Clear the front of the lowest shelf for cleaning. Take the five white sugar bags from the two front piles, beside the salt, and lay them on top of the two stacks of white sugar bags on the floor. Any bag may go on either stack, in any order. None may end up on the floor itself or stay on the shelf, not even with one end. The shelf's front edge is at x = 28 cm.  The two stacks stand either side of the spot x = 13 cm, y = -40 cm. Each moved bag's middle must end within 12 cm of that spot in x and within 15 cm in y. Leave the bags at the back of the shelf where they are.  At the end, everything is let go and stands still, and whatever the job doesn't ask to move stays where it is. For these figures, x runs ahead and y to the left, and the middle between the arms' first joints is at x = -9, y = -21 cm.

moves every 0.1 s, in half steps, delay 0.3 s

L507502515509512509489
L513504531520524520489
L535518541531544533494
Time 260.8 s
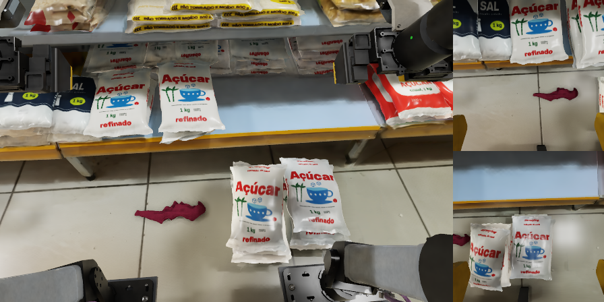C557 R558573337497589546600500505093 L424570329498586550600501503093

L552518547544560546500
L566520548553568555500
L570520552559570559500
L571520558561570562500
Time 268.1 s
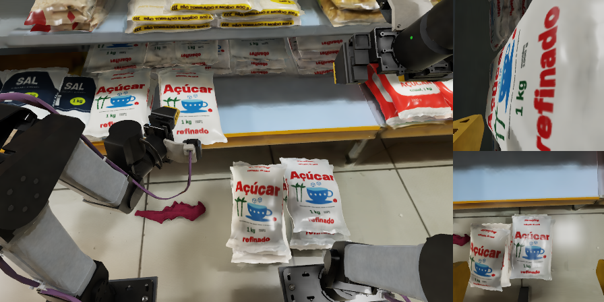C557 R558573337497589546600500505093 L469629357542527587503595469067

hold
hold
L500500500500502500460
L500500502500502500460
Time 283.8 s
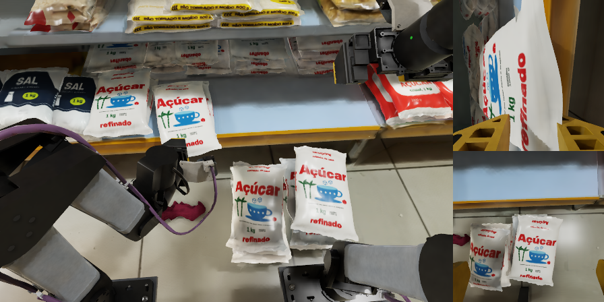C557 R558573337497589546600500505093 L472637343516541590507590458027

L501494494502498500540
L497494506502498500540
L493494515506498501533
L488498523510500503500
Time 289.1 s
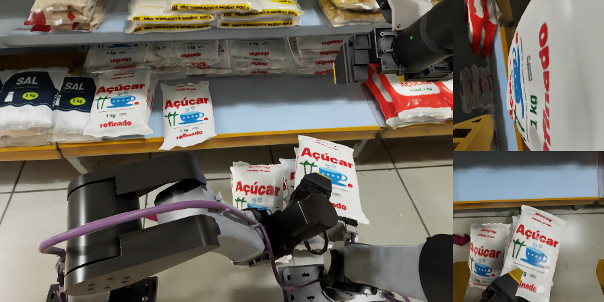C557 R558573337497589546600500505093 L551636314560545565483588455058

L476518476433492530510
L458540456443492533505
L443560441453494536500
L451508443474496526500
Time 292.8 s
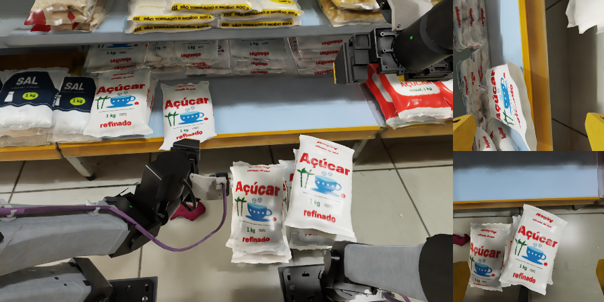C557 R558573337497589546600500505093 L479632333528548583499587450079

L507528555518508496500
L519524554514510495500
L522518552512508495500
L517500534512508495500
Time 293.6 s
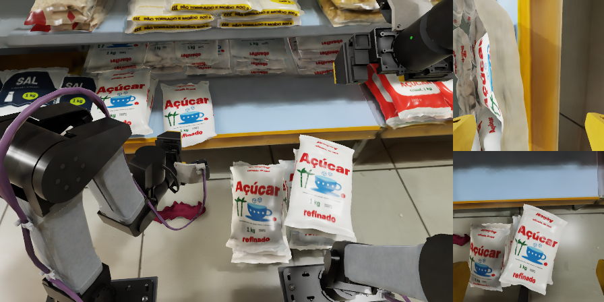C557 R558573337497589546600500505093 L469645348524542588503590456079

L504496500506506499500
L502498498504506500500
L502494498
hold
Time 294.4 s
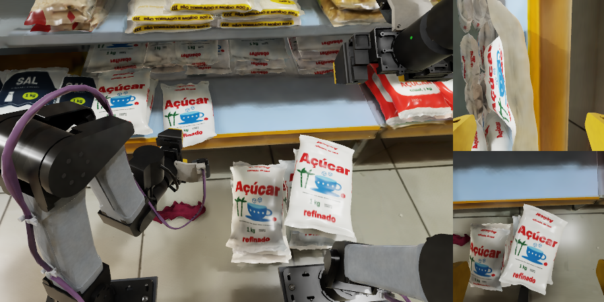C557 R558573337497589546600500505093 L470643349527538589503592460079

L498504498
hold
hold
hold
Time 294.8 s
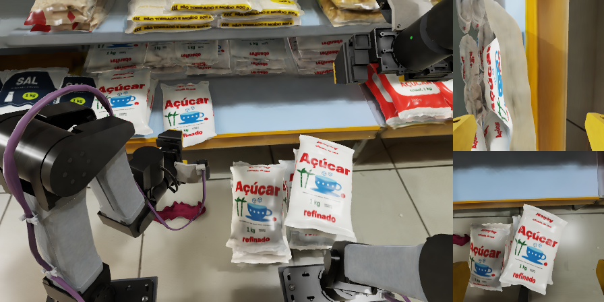C557 R558573337497589546600500505093 L470644348527538588503592460079

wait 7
R504518502498504500460
R510536505498506500460
R519576510494514499460
R529598517496520498460
R542622524498530496460
R553636533503536494475
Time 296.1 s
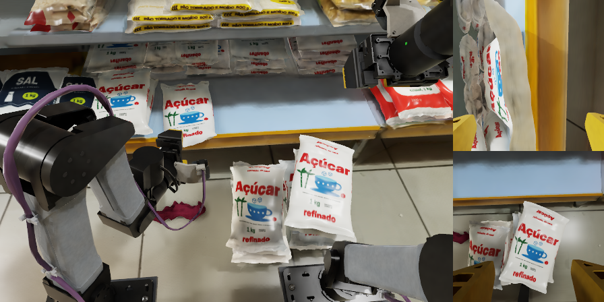C557 R558580337497591541600502504044 L470644348527538588503592460079

R560642547503538494493
R563638562503538494500
R561626586496538496500
R558620595490536497500
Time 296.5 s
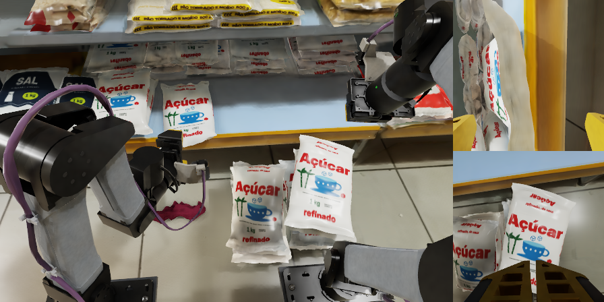C557 R561602337500595532600502493000 L470644348527538588502591459079

R555606601488534499500
R553588601488532499500
R548560593494526497500
R538546572498522496500
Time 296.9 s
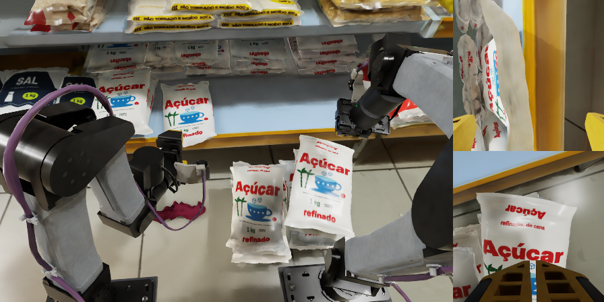C557 R568626346504598521597501478000 L470644348527539588502591459079

R527542538498516496500
R522544522498512496500
R519546514500510496500
R517550510500508496500
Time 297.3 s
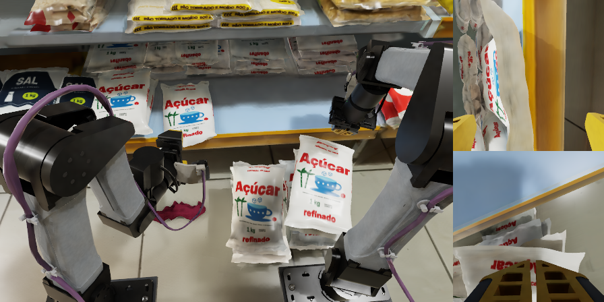C557 R573640359505599515594500467000 L470644348527539588502591459079

R514554501498506496500
R513562493496506498500
R507550485494506497500
R502534480494506497500
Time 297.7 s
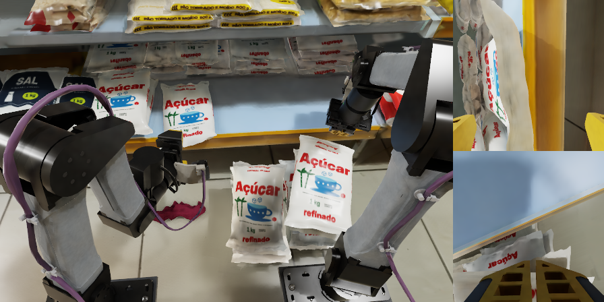C557 R574644362505599516594501466000 L470644348527539588502591459079

R493522469492504499500
R484520458488504499500
R475518446484504501500
R467512439484502503500
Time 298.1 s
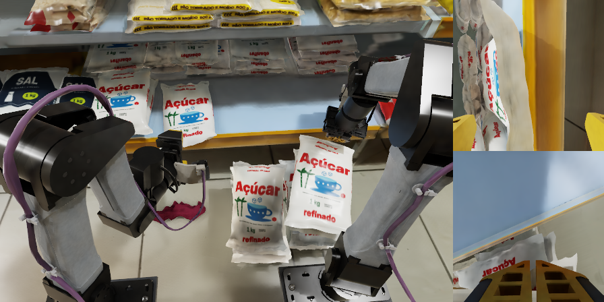C557 R574650360505599515594501465000 L470644348527539588502591459079

R464506435484502503500
R458506424480502504500
R457508420475502506500
R461510422473502508500
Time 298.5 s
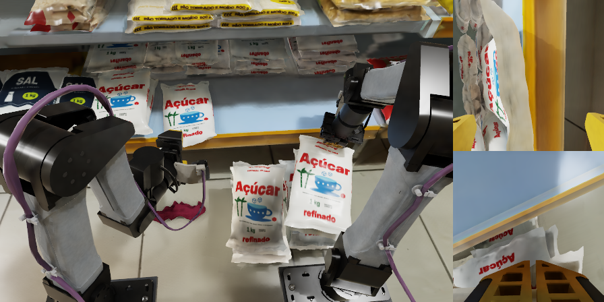C557 R572652358506599514594500465000 L470644348527539588502591459079

R470514425473504506500
R476516428473504506500
R478516430473502506500
R478516430473502506500
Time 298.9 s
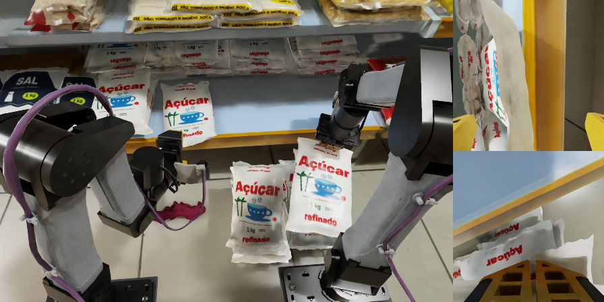C557 R569651356506599516594500465000 L470644348527539588502591459079

R480516432473502506500
R480516432473502506500
R482514434473502506500
R484514436473502506500
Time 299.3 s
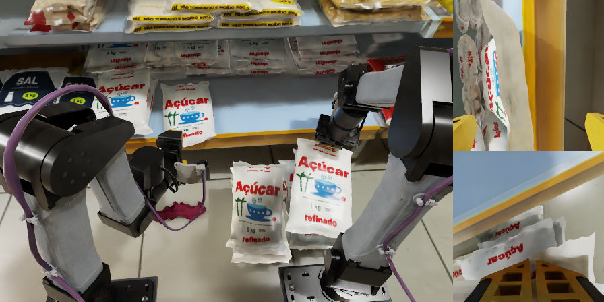C557 R568651355506599516594500465000 L470644348527539588502591459079

R483514438473500506500
R485514440473500506500
R485514440473500506500
R487514443475500506500
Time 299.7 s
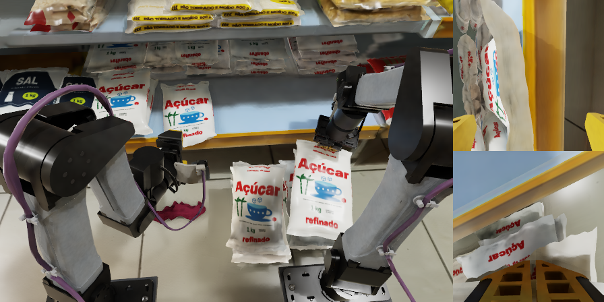C557 R567651355506599516593500464000 L470644348527539588502591459079

R487514443475500506500
R487514443475500506500
R489514445475500506500
R489514445476500504500
R484514436476500504500
R478514430476500504500
R473514423475500506500
R471514423477502506500
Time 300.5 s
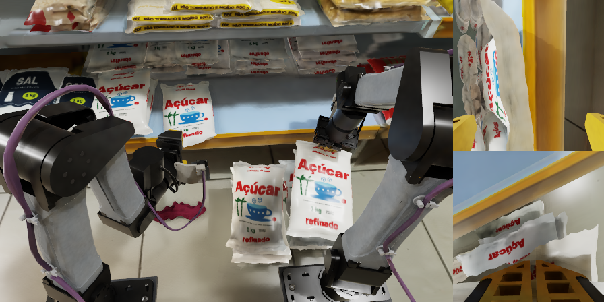C557 R567651354506599515593500464000 L470644348527539588502591459079

R478514432478502504500
R479514442477502506500
R482516452479500506500
R482514454479500506500
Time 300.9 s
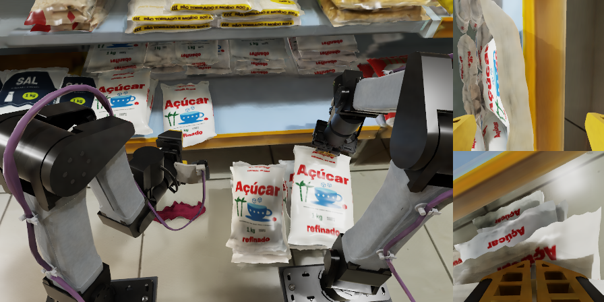C557 R565651350506599514593499464000 L470644348527539588502591459079

R490508477488500505500
R498502502494500501500
R504498518500500500500
R507494533504500498500
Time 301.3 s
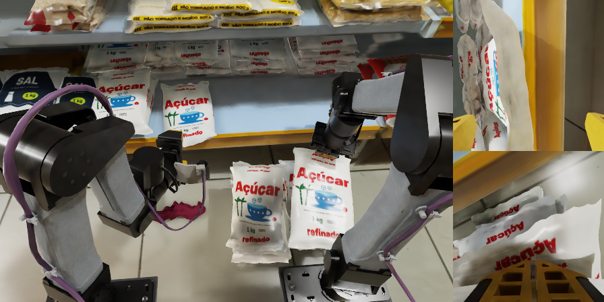C557 R565651349507599513593499463000 L470644348527539588502591459079

R509466533
R509438535
R508396527510496497540
R506362521516492495540
R503328494531478493540
R498308476539466489540
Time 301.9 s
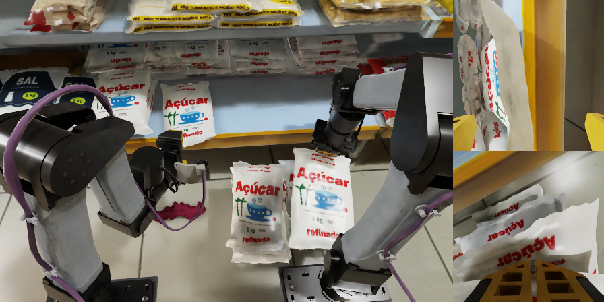C557 R565648349507599511593498463007 L470644348527539588502591459079

R493298461541458490540
R488304457535454491527
R481306466527454494511
R476300480524456498500
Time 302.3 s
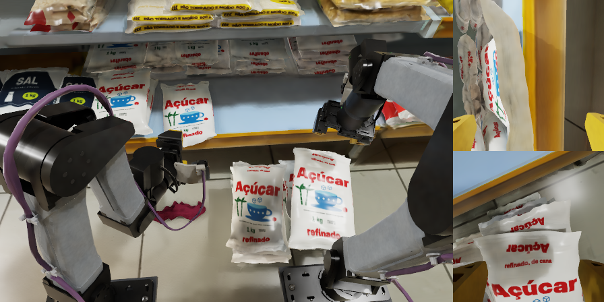C557 R564620345509596528596499473081 L470644348527539588502591459079

R477312486522462500500
R476332482520466500500
R482374480514474501500
R485404485510478501500
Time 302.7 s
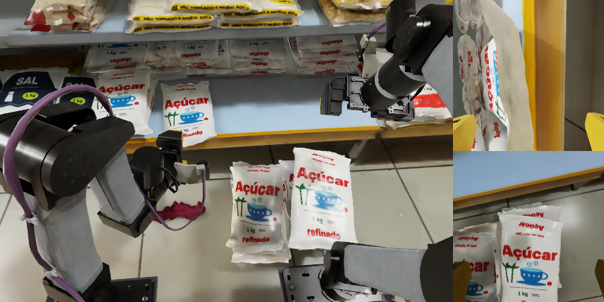C557 R561595340504592538599500490091 L470644348527539588502591459079

R490442495508484501500
R497464506506490501500
R501476512508492499500
R502472520512494499500
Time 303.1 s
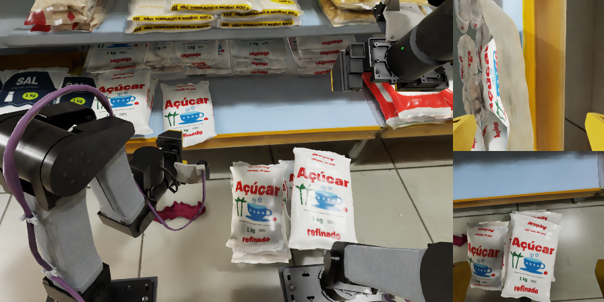C557 R558577336499590543600500501091 L470644348527539588502591459079

R504468522516494499500
R504468524516494497500
R504472522514496497500
R504480518512498499500
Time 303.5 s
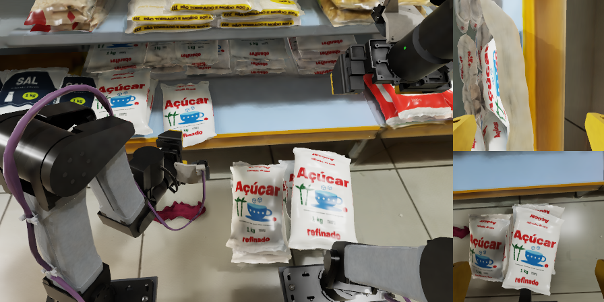C557 R557577334498592540600501503091 L470644348527539588502591459079

R505490516508500499500
R503494514506500501500
R501494512
R501496508
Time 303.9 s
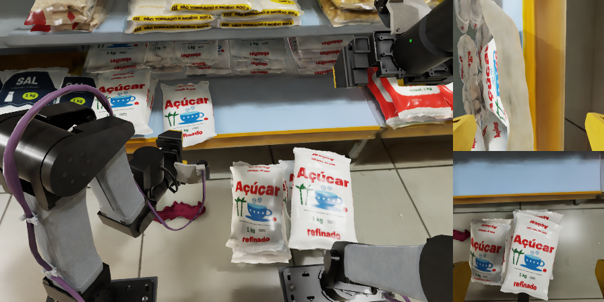C557 R557574336497590543600501505091 L470644348527539588502591459079

R502496504
hold
hold
hold
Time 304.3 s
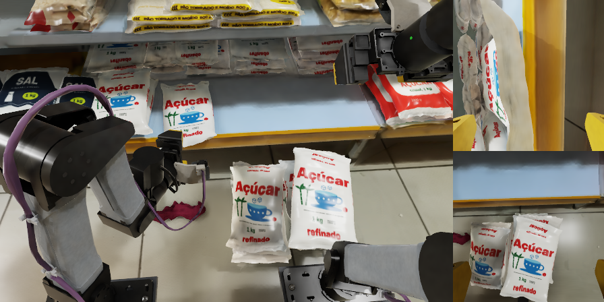C557 R557574337497589545600501505091 L470644348527539588502591459079

L497500516504500500489
L495498532506498501489
L496498548508498501494
L499498558510500499500
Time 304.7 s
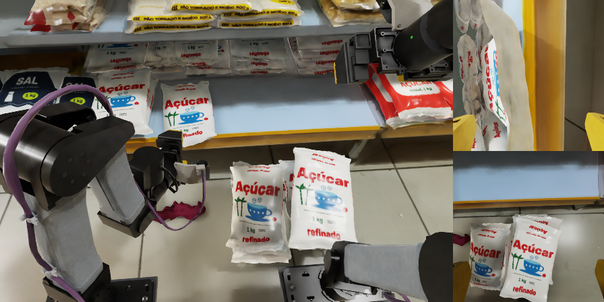C557 R558573338497589546600501505091 L470644348527539588502591459074

L502504548508502501500
L503506536506504501500
L506502521504506500460
L509500515504506498460
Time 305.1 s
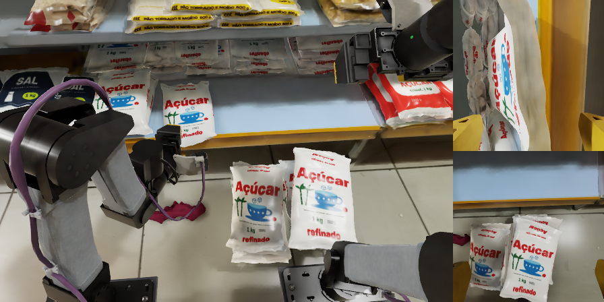C557 R558573338497589546600501505091 L468643355524536590503593462069

L507498511504504498460
L509492513506504499465
L514404521535502491467
L521316530564500486467
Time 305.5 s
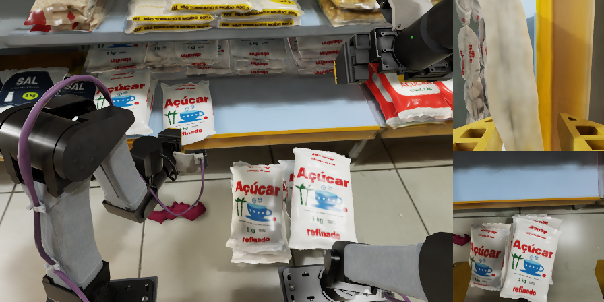C557 R558573338497589546600501505091 L467644357524536590502592462035

L534236503584500475468
L542176474601498467470
L565238423580496461475
L583270403572494454476
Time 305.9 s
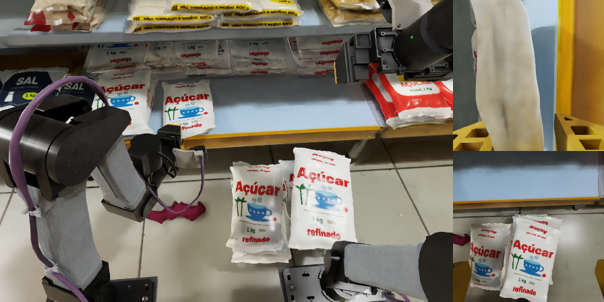C557 R558573338497589546600501505091 L469633359525525594503597474027

L592302386563494447476
L587326379553494440476
L567352375544486436490
L549372376532478433490
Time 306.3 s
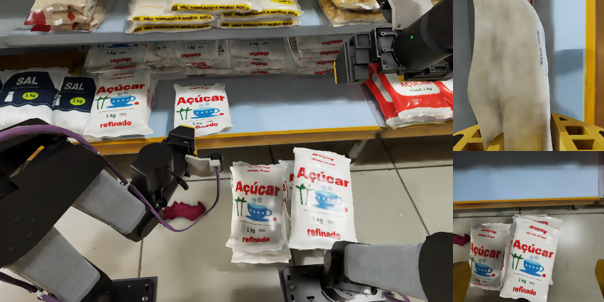C557 R558573338497589546600501505091 L481625344531522593498597478025

L538384383526472432490
L536400393518470431490
L533428425510470433490
L534456453502472436490
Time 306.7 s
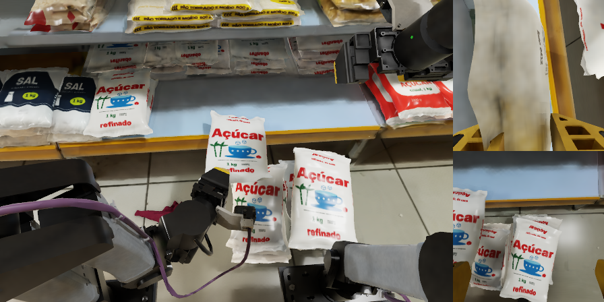C557 R558573338497589546600501505091 L499627317544522587490597480025

L531462489497472438490
L528460506497472438490
L519458512499476446490
L513470509500482460490
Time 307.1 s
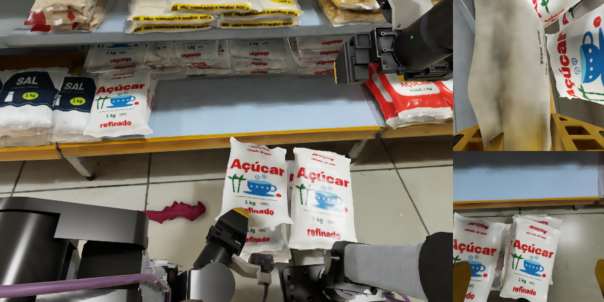C557 R558573338497589546600501505091 L508633299549523584486597481025

L511484509487490469515
L517502510476494476516
L521498514459498482539
L524486518447498485526
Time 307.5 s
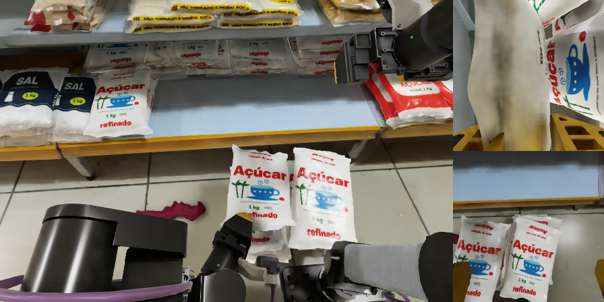C557 R558573338497589546600501505091 L510637299547523585492597478025

L517484510443498489523
L510502497442500495510
L496530476445502505507
L487538461449504508500
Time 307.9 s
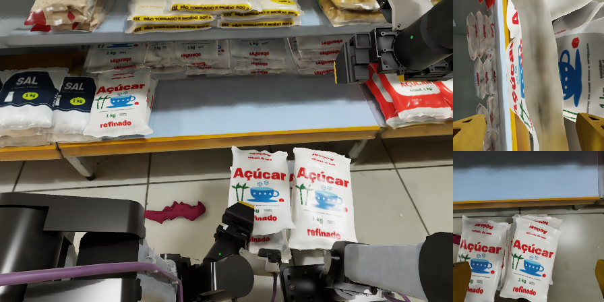C557 R558573338497589546600501505091 L511637301548537580496592460067

L481530444463502509500
L475518438475500506500
L481474442496498502500
L478438456512494499500
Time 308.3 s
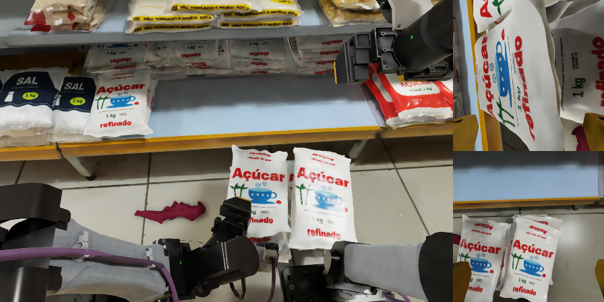C557 R558573338497589546600501505091 L508642298546559567490578439076

L476448482516488501500
L476468502514486503500
L475494514509486509500
L479498514507488509500
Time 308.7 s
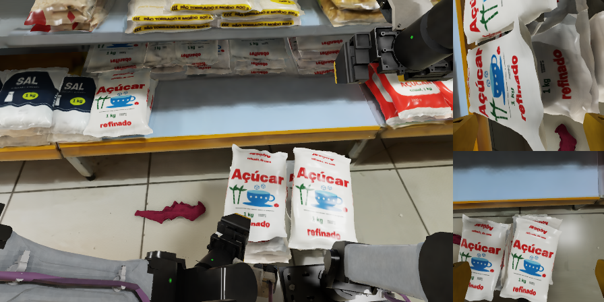C557 R558573338497589546600501505091 L508638287551560562488576436076

L485496513506490505500
L489494511506490503500
L493494507504492502500
L497494506504494500500
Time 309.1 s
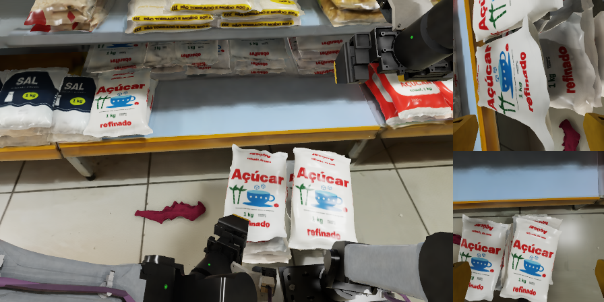C557 R558573338497589546600501505091 L506636287548559565488577438076

L500496502
hold
hold
hold
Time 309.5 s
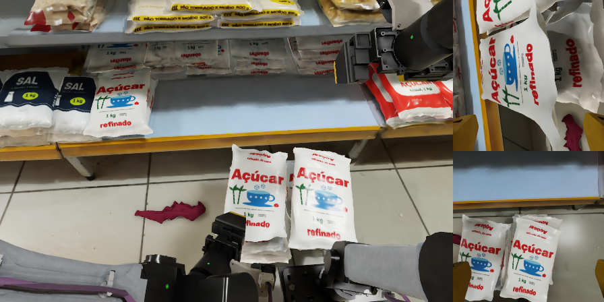C557 R558573338497589546600501505091 L505635289545558568490579439076

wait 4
L477494506505498507500
L453484512513494511500
L422464519521494514500
L399448525525494514500
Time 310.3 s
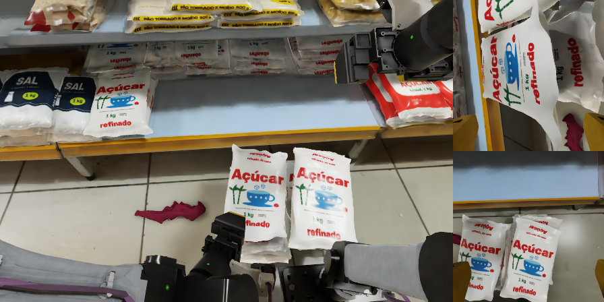C557 R558573338497589546600501505091 L505635289544558568491579439076

L380458540523498518500
L371476551518504524500
L376496563512506523500
L392508561506510521500
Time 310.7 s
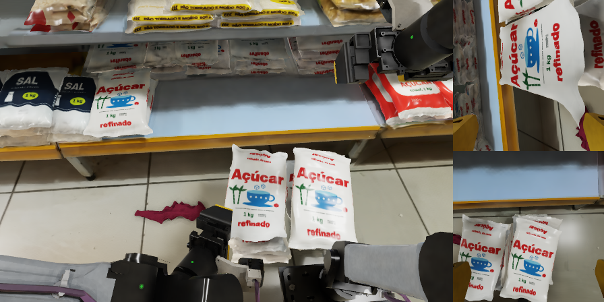C557 R558573338497589546600501505091 L497626291544551574494583445076

L417516551504516520500
L440518541503522516500
L457516532503526512500
L469508531505528507500
